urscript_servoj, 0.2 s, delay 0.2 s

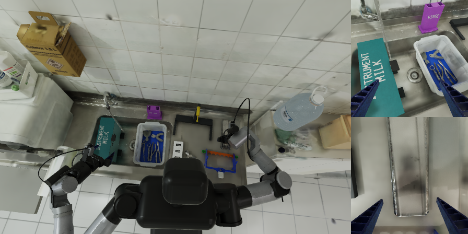R joints -26 -76 17 -120 -70 89 -42, 340 -340 168, 23 -3 -97, -11 -99 1, 91. L joints 65 49 68 -130 126 53 135, 238 408 326, 74 -33 -58, -37 -93 6, 103. Camera 53 12 1326, 37 0 -93, 2 -100 1
servoj([-0.4594, -1.3202, 0.2909, -2.0999, -1.2145, 1.5451, -0.7282]) # right
rq_move(31) # right
servoj([1.1386, 0.8610, 1.1895, -2.2743, 2.2076, 0.9285, 2.3622]) # left
rq_move(0) # left

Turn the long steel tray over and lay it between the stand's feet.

servoj([-0.4684, -1.3206, 0.3307, -2.0671, -1.2170, 1.5106, -0.7522]) # right
rq_move(34) # right
